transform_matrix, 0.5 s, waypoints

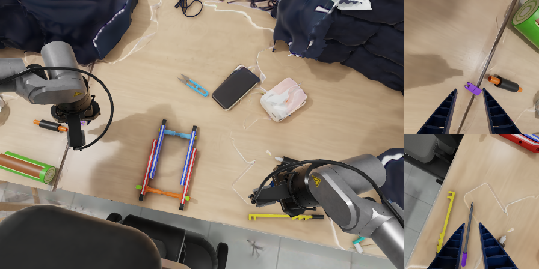R 259 -299 123, -13 22 -97, 86 50 0, 22. L 316 299 66, -22 20 -95, -43 86 28, 41. Camera 189 -120 911, 21 6 -98, 26 -97 0
right matrix: -0.488 0.864 -0.128 0.259 0.836 0.504 0.217 -0.299 0.252 -0.002 -0.968 0.123; gripper: 0.022
left matrix: -0.875 -0.430 -0.222 0.316 -0.472 0.858 0.201 0.299 0.104 0.281 -0.954 0.066; gripper: 0.041

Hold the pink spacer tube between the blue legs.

right matrix: -0.488 0.864 -0.128 0.259 0.836 0.504 0.217 -0.299 0.252 -0.001 -0.968 0.123; gripper: 0.023
left matrix: -0.987 0.089 -0.135 0.336 0.046 0.955 0.294 0.340 0.155 0.284 -0.946 0.056; gripper: 0.042
